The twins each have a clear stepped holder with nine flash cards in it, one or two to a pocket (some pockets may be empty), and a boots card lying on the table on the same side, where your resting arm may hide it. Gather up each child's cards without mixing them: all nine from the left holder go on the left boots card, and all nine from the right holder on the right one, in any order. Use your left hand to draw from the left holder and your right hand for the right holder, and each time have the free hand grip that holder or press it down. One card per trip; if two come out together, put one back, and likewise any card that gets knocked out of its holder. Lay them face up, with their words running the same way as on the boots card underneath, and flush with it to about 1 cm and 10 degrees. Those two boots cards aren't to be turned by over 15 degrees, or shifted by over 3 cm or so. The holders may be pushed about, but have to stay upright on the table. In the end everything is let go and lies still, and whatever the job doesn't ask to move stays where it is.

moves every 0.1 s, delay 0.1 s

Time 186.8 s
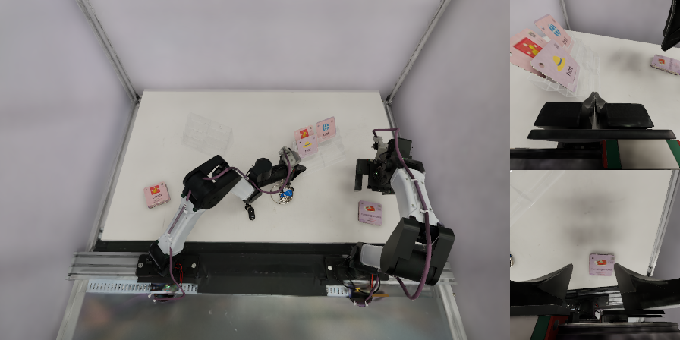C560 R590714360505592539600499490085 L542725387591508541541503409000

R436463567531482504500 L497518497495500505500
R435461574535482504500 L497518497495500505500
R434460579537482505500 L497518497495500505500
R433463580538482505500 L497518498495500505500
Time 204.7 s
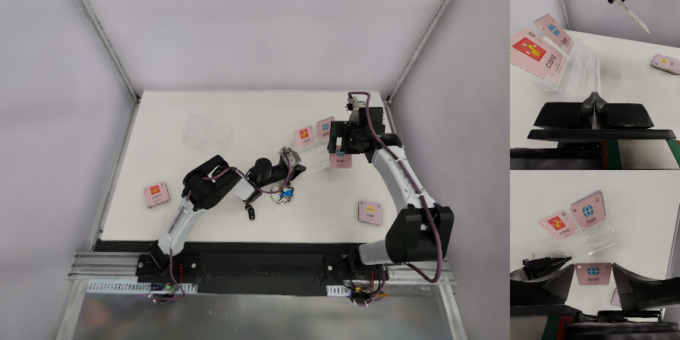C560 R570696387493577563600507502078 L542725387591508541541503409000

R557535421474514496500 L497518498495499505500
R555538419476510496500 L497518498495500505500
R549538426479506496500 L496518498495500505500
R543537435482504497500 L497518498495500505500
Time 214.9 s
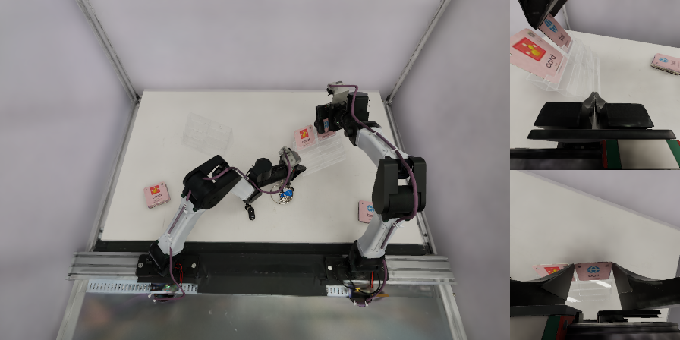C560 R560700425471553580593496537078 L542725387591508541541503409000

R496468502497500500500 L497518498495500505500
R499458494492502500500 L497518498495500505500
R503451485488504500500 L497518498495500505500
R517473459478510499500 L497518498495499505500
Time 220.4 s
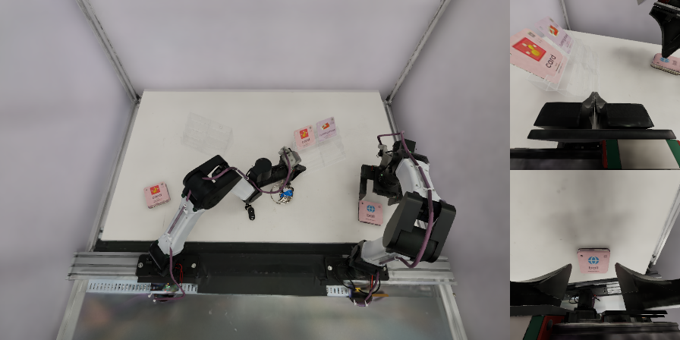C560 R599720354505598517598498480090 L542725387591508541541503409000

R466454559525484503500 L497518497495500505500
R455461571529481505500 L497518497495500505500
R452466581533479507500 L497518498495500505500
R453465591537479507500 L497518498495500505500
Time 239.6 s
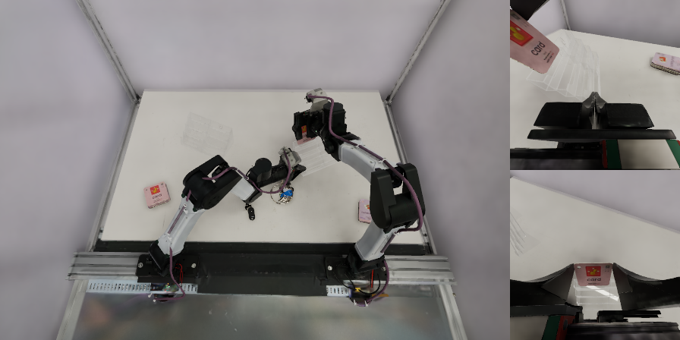C560 R539698418465543583592499540078 L542725387591508541541503409000

R529453470483512498500 L497518498495500505500
R547478450475518497500 L497518497495500505500
R562513434466524497500 L497518497495500505500
R569535430461527496500 L497518498495499505500
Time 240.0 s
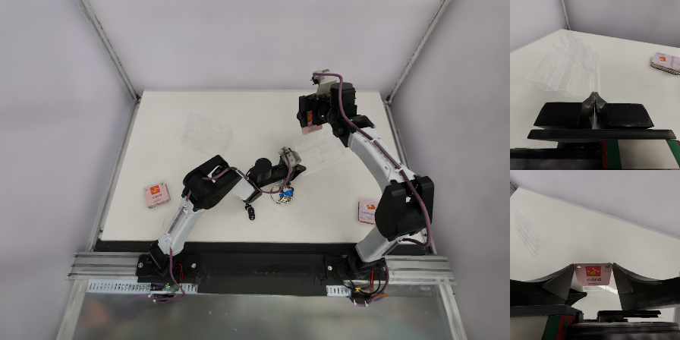C560 R543679412470550581594501535078 L542725387591508541541503409000

R570542431461529496500 L497518498495499505500
R568542429461529496500 L497518498495500505500
R565541427466526497500 L496518498495500505500
R564541425469524497500 L496518498495500505500
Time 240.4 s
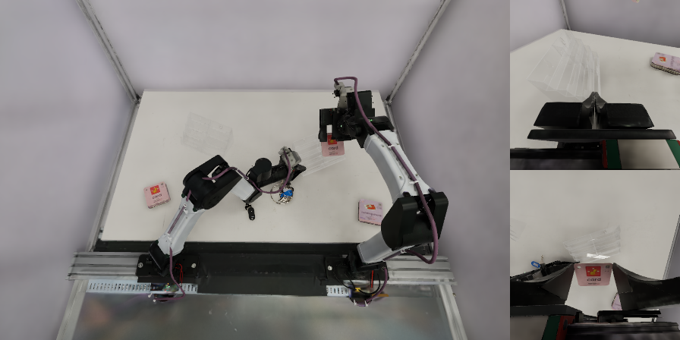C560 R559687397487573567599504514078 L542725387591508541541503409000

R563544424474520497500 L497518497495500505500
R560545426478516498500 L497518497495500505500
R558544430481513498500 L497518498495500505500
R555542433483510498500 L497518498495500505500
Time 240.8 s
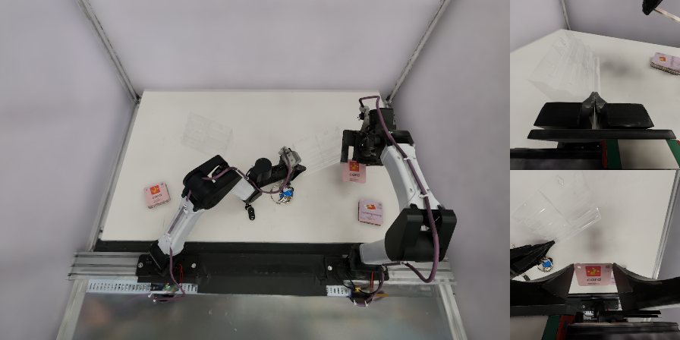C560 R578698377501588548600503492078 L542725387591508541541503409000

R548541440485507499500 L497518498495500505500
R541542445486505499500 L497518498495499505500
R525542462490501500500 L497518498495499505500
R513540479494499501500 L497518497495500505500
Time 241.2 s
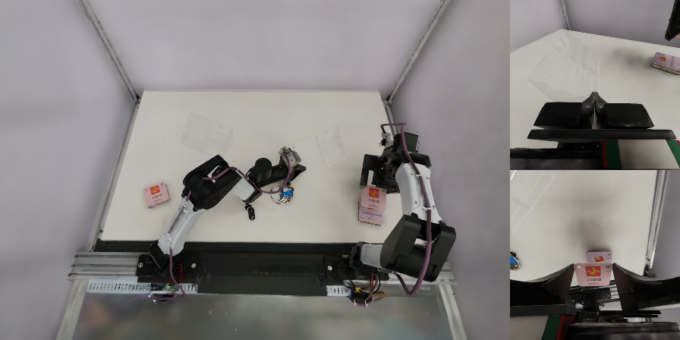C560 R597712357509594532597498478078 L542725387591508541541503409000

R505532494 L496518498495500505500
R503525501 L496518498495500505500
R503519503 L497518497495500505500
R502517502 L497518497495500505500
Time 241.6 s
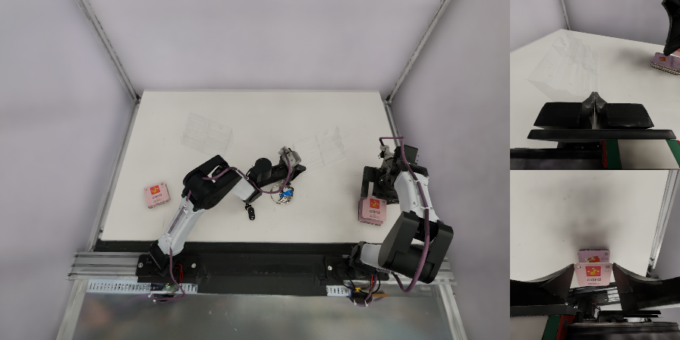C560 R598721353509595530598497480078 L542725387591508541541503409000

R502514500 L497518497495500505500
R501511498 L497518498495500505500
R501509497497501502500 L497518498495500505500
R500508496497501502500 L497518498495500505500
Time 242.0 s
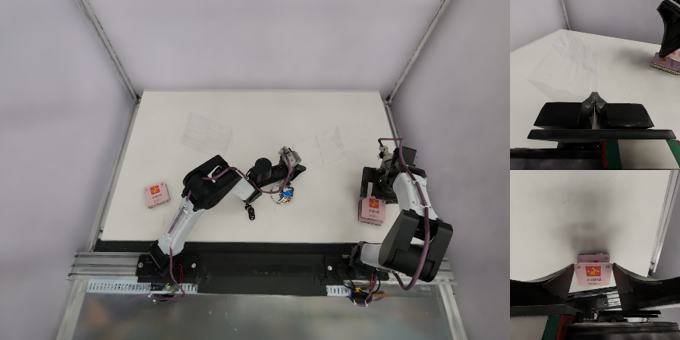C560 R599723354510594532598497480078 L542725387591508541541503409000

R500508495497501502500 L497518498495499505500
R500508495497501502500 L497518498495499505500
R500508495497501502500 L497518498495500505500
R500505497 L497518498495500505500
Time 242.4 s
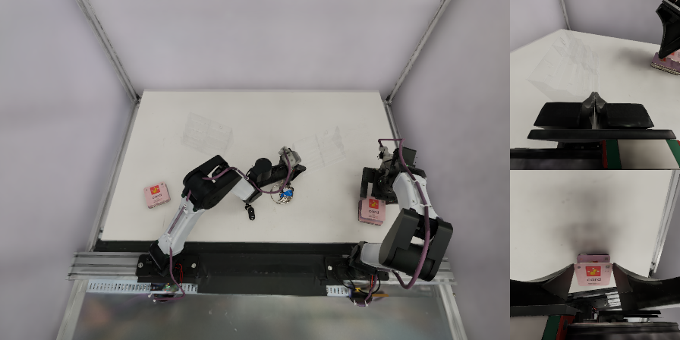C560 R599723354509595531598497480078 L542725387591508541541503409000

R500502498 L497518498495500505500
L497518497495500505500
L497518497495500505500
L497518497495500505500
L497518497495500505500
R499500500500500500514 L498505499498500503500
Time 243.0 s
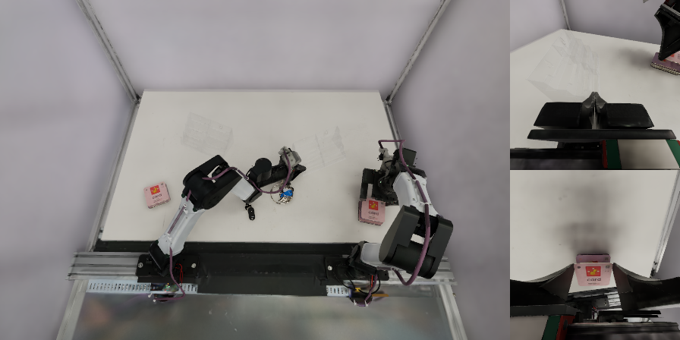C560 R599725353508595529598498479078 L542725387591508541541503409000

R499500500500500500513 L500492501500500500500
R500500500500500500510 L500480501
L500468501
R500486500 L495452498
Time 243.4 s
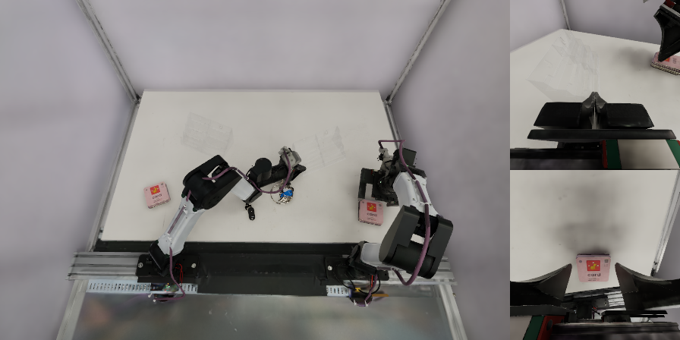C560 R599725353508595529598498479090 L542726387591509541541503409000

R500472500 L490437497
R499449497 L478430492504500496500
R500429497 L470423490507500492500
R498420491 L471415494512500487540
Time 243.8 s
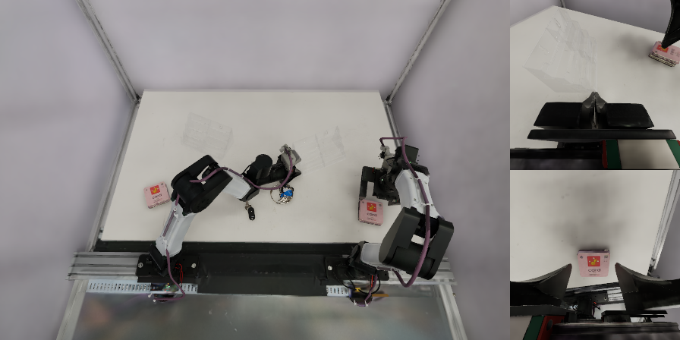C560 R599719353508595529598498480090 L536728382588526539541498409000

R495424482 L479406499516501483540
R493442477496500501500 L494408506518501480540
R493457476494500502500 L504415508518502480540
R494475480494500502500 L510422510517502481540
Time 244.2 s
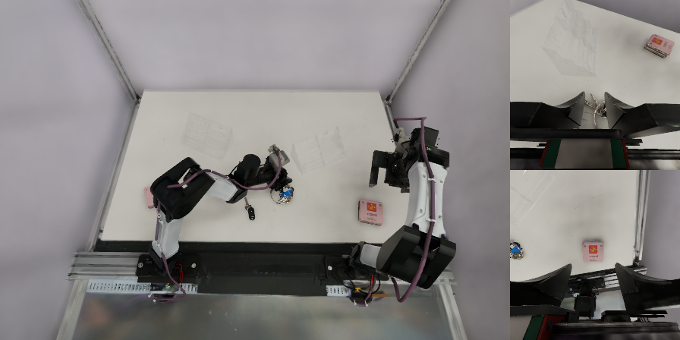C560 R599698354510594534598497479090 L526724378587530539543496410042

R496485485495500502500 L511424510517502481535
R497491491 L510424511518501481513
R499492495 L510423511518501481507
R500491498 L510424511518501481500
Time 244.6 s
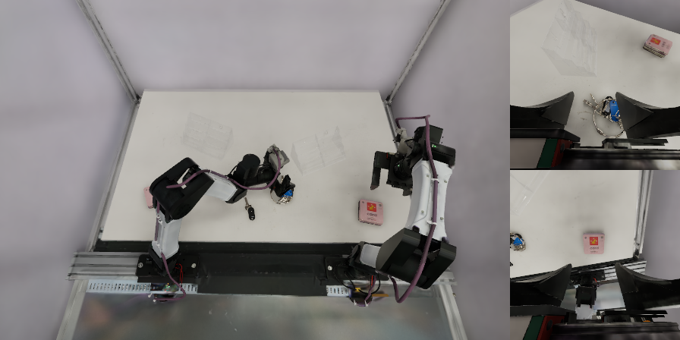C560 R598694349508596529598498479090 L526723378587530539542496409090

R500491500 L510429510517501482500
R501492501 L510442509515501485500
R500496500 L508459507511500489500
L507474506508500492500
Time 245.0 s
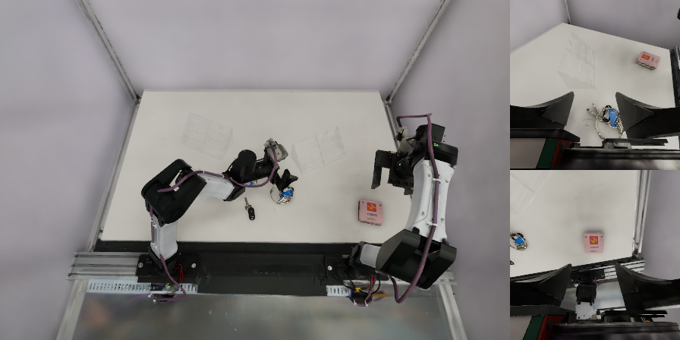C560 R598692349508595529598498480090 L527710380590517540541500409090

L505482504506500494500
L503487503504500496500
L502493502503500497500
L501498501
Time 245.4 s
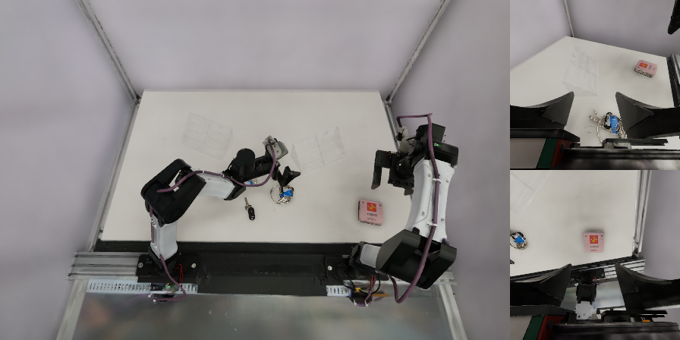C560 R598692349508595529598498480090 L529704381591510541541503409090

hold
L500505500
L499506500
L500506500
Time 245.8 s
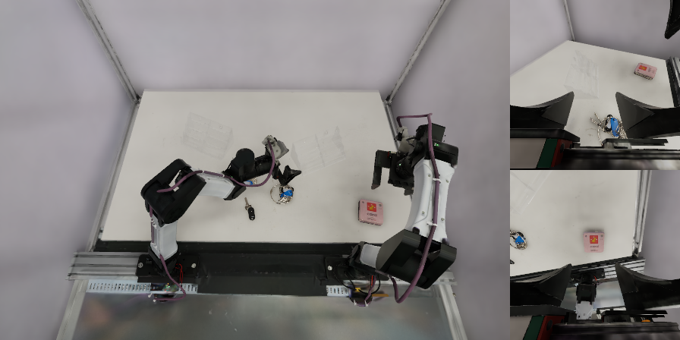C560 R598692349508595529598498480090 L529703381591507541541504409090

L500506500
L500506500
L500506500
L500506500
L500506500
L500506500
L500506500
L500505500
L500505500
L499503500
hold
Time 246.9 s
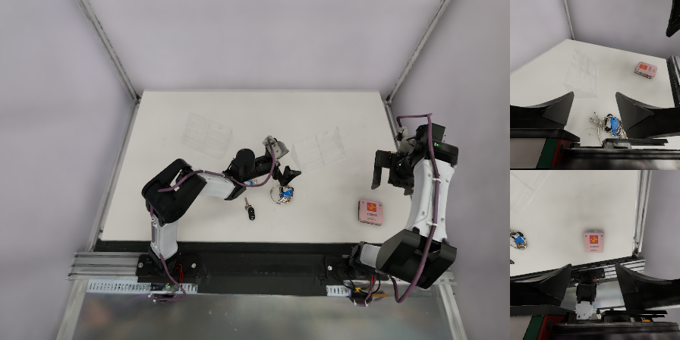C560 R598692349508596529598498480090 L529704381591508541541503409090

hold
hold
hold
hold
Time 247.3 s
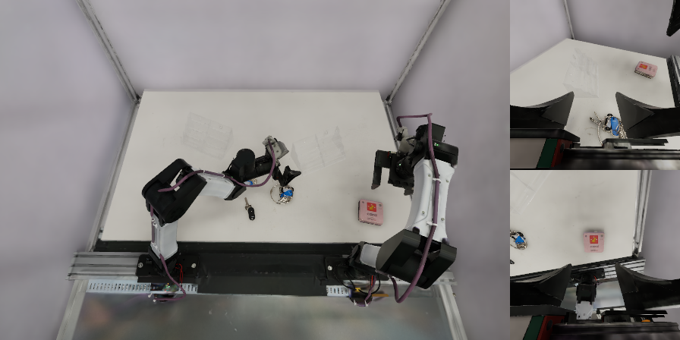C560 R598692349508596529598498480090 L529704381591509541541503409090

done
